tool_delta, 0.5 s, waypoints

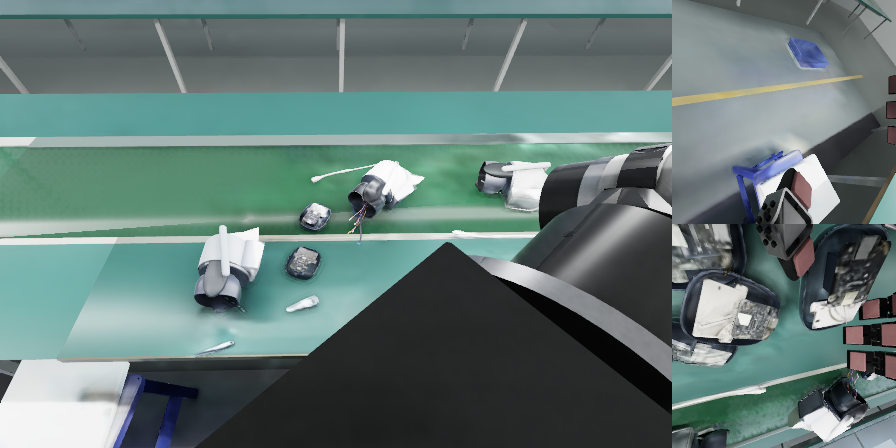R 361 829 375, -55 79 -27, -53 -8 85, 81, tips -35 88 161, 10 183 205, -12 196 172, -9 216 144. L -661 682 -72, -36 65 66, 86 -4 51, 117, tips -33 -92 163, 54 -218 212, 49 -244 186, 46 -262 154. Base. Head -40 52. Camera 908, 0 78 62, 100 -1 0

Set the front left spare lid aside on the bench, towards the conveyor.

R505505494500500500499t500500500i501500500m500500500r501500500 L500500500500500500501t500500501i501500500m500500500 B500500500 E500500
